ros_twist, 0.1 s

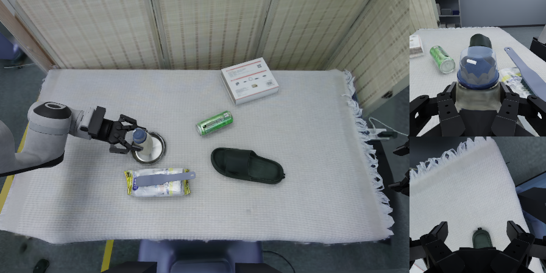R 351 -485 337, 0 0 -100, -92 39 0, 85. L 503 193 114, -12 -93 -36, -99 13 0, 56. Camera 213 -28 869, 37 0 -93, 1 -100 1

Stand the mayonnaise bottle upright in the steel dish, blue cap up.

right_twist: {linear: {x: 0.000, y: 0.000, z: 0.000}, angular: {x: 0.00, y: 0.00, z: 0.00}}
right_gripper: {position: 0.085}
left_twist: {linear: {x: 0.001, y: 0.002, z: -0.027}, angular: {x: 0.00, y: 0.00, z: 0.00}}
left_gripper: {position: 0.017}
